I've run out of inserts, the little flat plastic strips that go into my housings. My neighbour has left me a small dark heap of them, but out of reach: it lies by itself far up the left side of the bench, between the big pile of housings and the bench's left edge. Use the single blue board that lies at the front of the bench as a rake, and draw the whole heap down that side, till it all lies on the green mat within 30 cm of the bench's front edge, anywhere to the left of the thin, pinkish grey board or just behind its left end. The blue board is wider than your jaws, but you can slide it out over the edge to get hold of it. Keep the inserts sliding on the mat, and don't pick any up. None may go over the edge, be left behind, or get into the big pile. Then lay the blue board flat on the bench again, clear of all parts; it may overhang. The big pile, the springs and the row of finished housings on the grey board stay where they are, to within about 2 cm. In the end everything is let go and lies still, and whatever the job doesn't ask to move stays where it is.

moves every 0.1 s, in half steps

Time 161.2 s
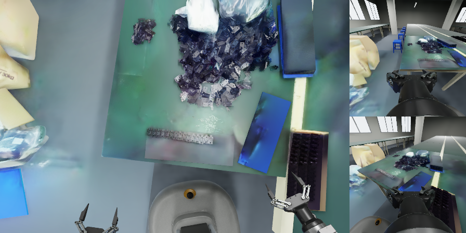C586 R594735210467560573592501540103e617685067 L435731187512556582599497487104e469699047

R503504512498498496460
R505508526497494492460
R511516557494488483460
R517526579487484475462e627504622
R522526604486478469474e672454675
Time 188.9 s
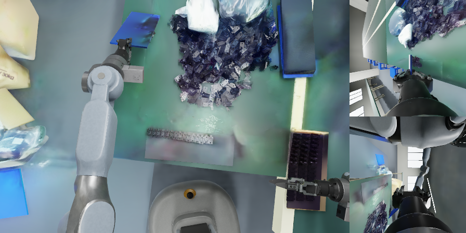C586 R577700211401500511500400500045e663641136 L460724336509572569490569429007e450642198

hold
L502504498
L504506498
L504506498
L502504498
L502504498
L505500493496500498494
L507496491490498499494
L514490484486494500494
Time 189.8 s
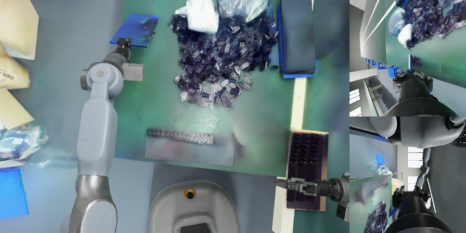C586 R577700211401500511500400500045e663641136 L460722336508575566491566426007e452641198

L521488477484488502494
L527488473482486500494
L533488472482486500494
L526488461482488500494
L520486451480492500494
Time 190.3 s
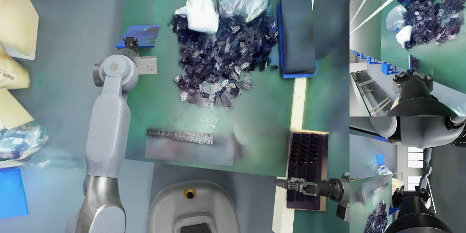C586 R577700211401500511500400500045e663641136 L466716329500583556500556417007e455634199

L511490442480496498494e475468491
L507492439482498498494e462468486
L507500423488500497494
L511508408494502501494
L506512399494510501494
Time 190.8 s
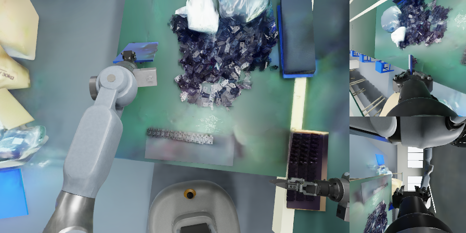C586 R577700211401500511500400500045e663641136 L465713313499587549502549413007e442623192

L504514395494518499494
L488514399496520500494e409472442
L478514402496520500494e414480440
L481512404496518498494
L479512404496518498494
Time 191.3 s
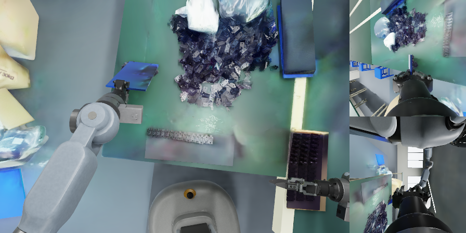C586 R577700211401500511500400500045e663641136 L459713291507587548488549413007e421615177

L484514399494512501494
L490512398496504500494
L494514398
L492514398
L494512398
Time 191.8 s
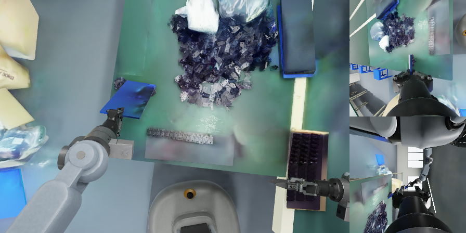C586 R577700211401500511500400500045e663641136 L455713269509587548486549414007e407611161

L494512396
L495514408
L497512420
L499512440
L499512458
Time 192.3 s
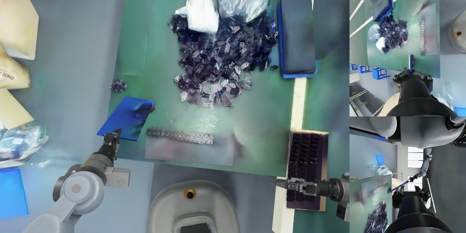C586 R577700211401500511500400500045e663641136 L453713253509587548485549414007e400610149

L501512474
L500512482
L500512486
L500512486
L500512486
L500512486
L499512488
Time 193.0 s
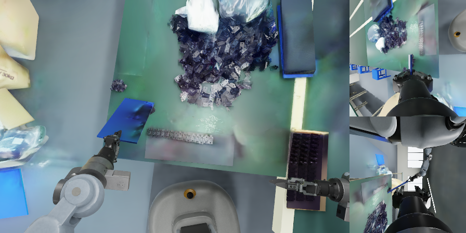C586 R577700211401500511500400500045e663641136 L453713252509587548485549414007e399610148

L499510490
L499510490
L499498494
L500486496500500500494
L498468504504498500494
L500450516510498499494
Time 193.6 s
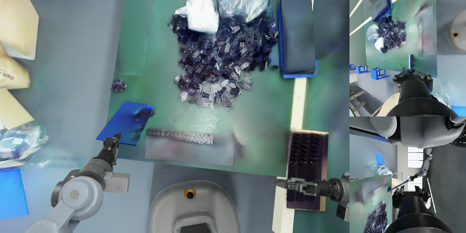C586 R577700211401500511500400500045e663641136 L453711250509588547486548413007e399610147

L491454543512492499494
L483468564514486498494
L474484588514478500494
L470492600514472500494e531498557
L470490602514474500494e535498560
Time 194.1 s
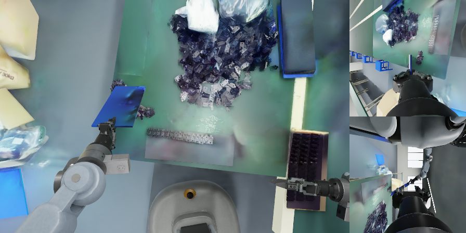C586 R577700211401500511500400500045e663641136 L449709263502585553499553415007e403609153

L469490596514476502494
L475494581512480501494
L486496568510486501494
L489512544508490501494e524498529
L495524525508494501494e519496522
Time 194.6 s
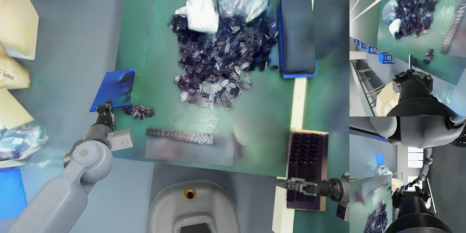C586 R577700211401500511500400500045e663641136 L444714278492581558512558420007e409611165

L498522500502498502494
L503514490
L506504485498502498494
L507504477496502498494e514470496
L511502460494500499494e515458492
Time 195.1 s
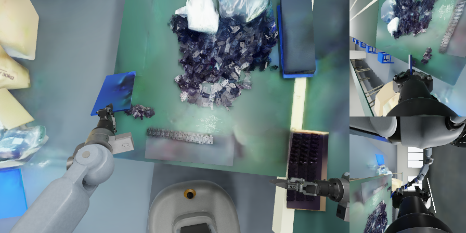C586 R577700211401500511500400500045e663641136 L444717275492582557513558419007e411609165

L514502448492500499494
L513500442492500497494
L513498436490500497494e505464475
L515498436490500499494e514454478
L515498442492502501493
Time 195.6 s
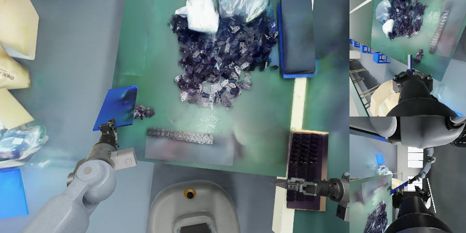C586 R577700211401500511500400500045e663641136 L447715261493585552513552416008e412600159

L511500458
L507502471e517468492
L504504483e520472500
L503504490
L501504494
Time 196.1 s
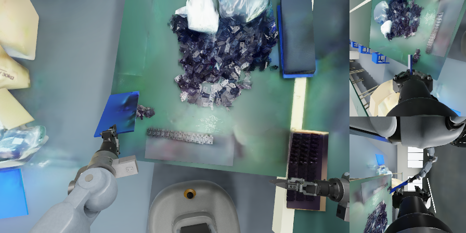C586 R577700211401500511500400500045e663641136 L448715257493586551512551415008e414596158

L501504494
L502504496
L502504496
L502504496
L502504496
L502492500
L504482504
L506460515504500500493e530462494
L507442527508500501493e537452492
L509454543517504504494
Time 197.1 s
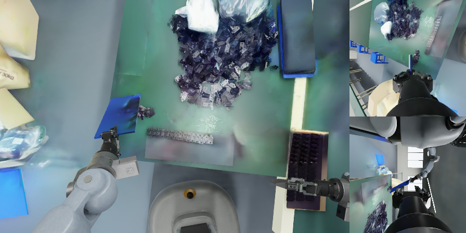C586 R577700211401500511500400500045e663641136 L450710257493586550513551415007e419591158

L511472559523506503494
L516502569527510503494e518510534
L520518580533514504494e522522548
L514528585533512506494
L512534585533512504494
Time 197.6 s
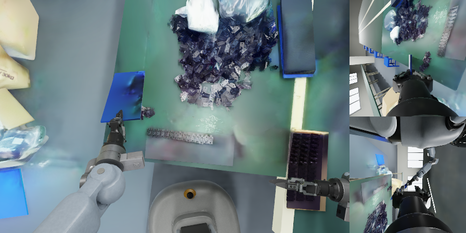C586 R577700211401500511500400500045e663641136 L453716270496575566506566425007e421595166

L515532593534512502494
L514532597534512502494
L510534602534512500494
L507536606536512500494
L501536611536512500494
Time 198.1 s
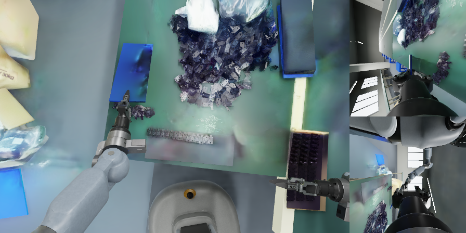C586 R577700211401500511500400500045e663641136 L456732292505553585498585447007e424620182

L501538613536512500494
L498536619536510500494
L496538619534510498494
L494532605530506498494
L489526590526502501494
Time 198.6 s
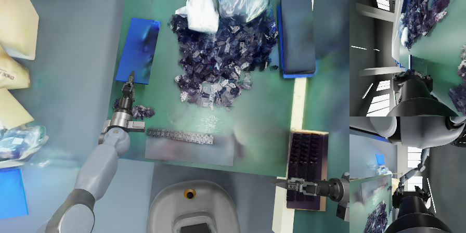C586 R577700211401500511500400500045e663641136 L458750315514533593497594467007e434652191

L494516571522502501494e541602503
L494516555516500500494e538590496
L493518547514500500494
L497522541512500501494
L495520529508498501494
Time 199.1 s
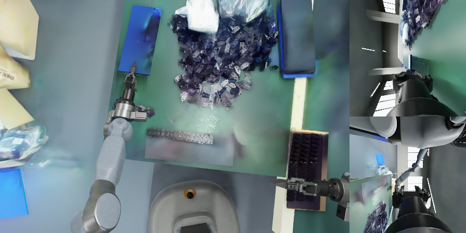C586 R577700211401500511500400500045e663641136 L458758326515522596498597478008e446674191

L494516521
L495506513
L499496506505504507493
L500496504
L500496504e490500497
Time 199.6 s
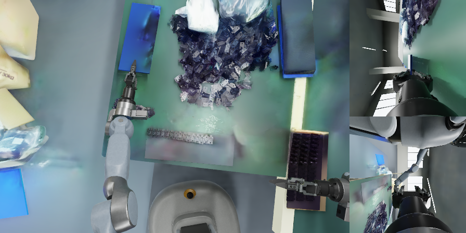C586 R577700211401500511500400500045e663641136 L458760327514522597497598478008e456677192

L502496504e481500496
L502496504e479500494
L502498502e481500496
L502498502e481500496
Le481500496
Le481500496
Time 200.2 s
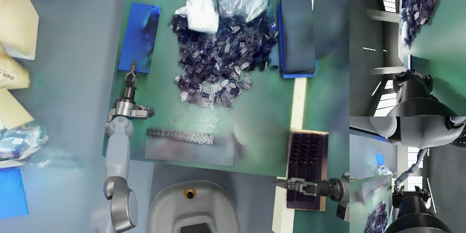C586 R577700211401500511500400500045e663641136 L458759328514521597497598479008e456677193

L503494508498500500540
L504492514496500500540
L501494510490500501540
L497496506484500502531
L494502499478500505519
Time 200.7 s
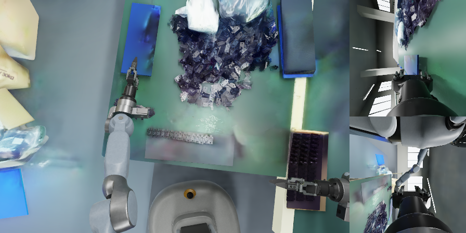C586 R577700211401500511500400500045e663641136 L459763327515534593495594466061e456672194

L491512489472498505509
L490506483470498506500e471434511
L492500481470500504500e467436508
L491500471472498501500
L494500466472500503500
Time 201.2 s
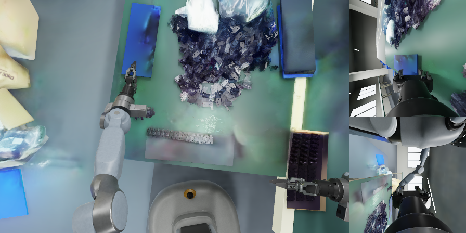C586 R577700211401500511500400500045e663641136 L457767321512559580491581442066e451656197

L494496464476500503500
L492492465482498502500
L492464463490498501500e455432491
L491434461e437414481
L493404457
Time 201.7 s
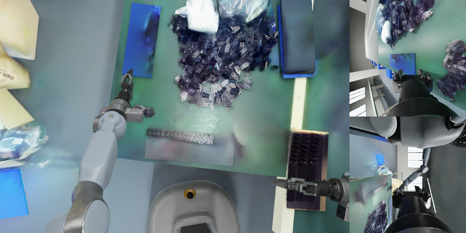C586 R577700211401500511500400500045e663641136 L454759310510568572490573433066e443639195

L504394447
L502400445
L495412444e442414451
L497438458e449446458
L503454477
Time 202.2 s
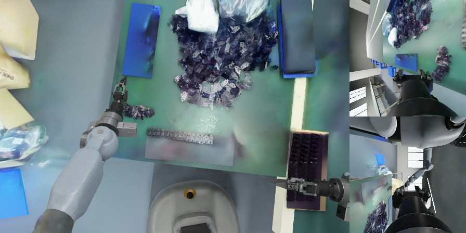C586 R577700211401500511500400500045e663641136 L452740298510568572490573433066e432618187

L509474491
L500484502
L499490506
L499490506
L499490506
L499490506
L499492506
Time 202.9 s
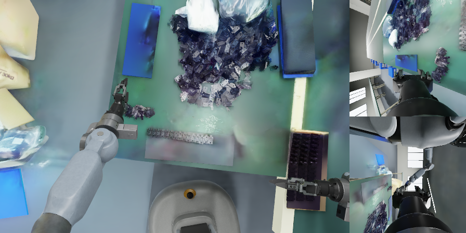C586 R577700211401500511500400500045e663641136 L454738297511568572490573432066e432616186

L500494504
L500496504
hold
hold
hold
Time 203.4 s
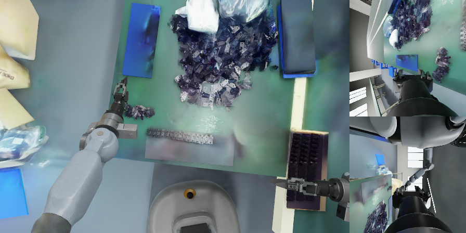C586 R577700211401500511500400500045e663641136 L454737297511568573490574433066e432616186

hold
hold
hold
hold
hold
